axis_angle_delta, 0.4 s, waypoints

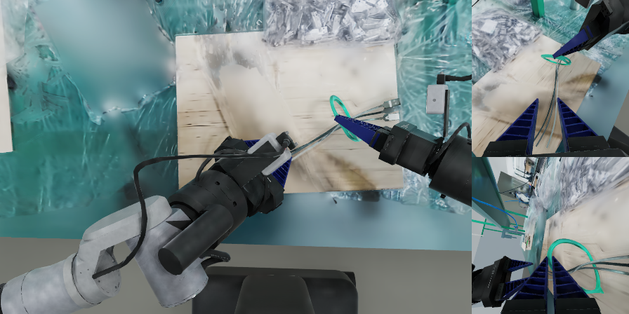R 390 -118 79, 47 84 -27, 18 -39 -90, 9. L 335 -20 91, 47 -54 -70, -75 -66 0, 36. Camera 303 -9 856, 3 8 -100, 2 -100 -8

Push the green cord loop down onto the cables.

right position: -2.1 3.0 -1.5; rotation: -0.90 -0.43 0.08 24.7; gripper: 0.0
left position: -1.2 9.0 1.0; rotation: -0.12 -0.09 0.99 5.3; gripper: 9.2
